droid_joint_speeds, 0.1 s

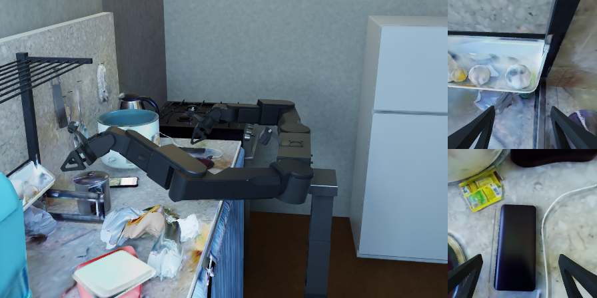R joints -92 82 85 -106 -89 -22 59, 561 -449 62, 62 1 -78, 3 -100 1, 89. L joints 103 -36 -86 66 81 35 -52, 810 308 220, 84 12 -53, 12 -99 -4, 64. Torso joints 120. Base. Camera 100 1727 822, 14 -93 -34, -99 -15 0

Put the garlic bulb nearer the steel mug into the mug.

[0.00, 0.00, 0.00, 0.00, 0.00, 0.00, 0.00, 0.11, -0.02, 0.04, 0.04, -0.15, 0.02, -0.07, 0.04, 0.35, 0.000, 0.000, 0.000, 0.00]
